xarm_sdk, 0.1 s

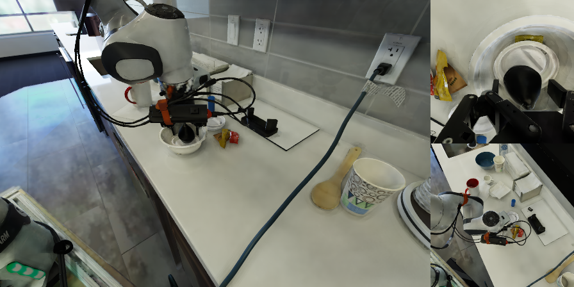R 458 -82 44, 20 13 -97, -53 85 0, 68. Camera 71 -423 404, 67 40 -63, 51 -86 -1
arm.set_servo_cartesian([457.7, -81.9, 43.5, -179.9, 13.9, -147.8])
arm.set_gripper_position(686)

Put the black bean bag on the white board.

arm.set_servo_cartesian([461.4, -79.2, 39.0, -179.8, 14.0, -147.5])
arm.set_gripper_position(646)
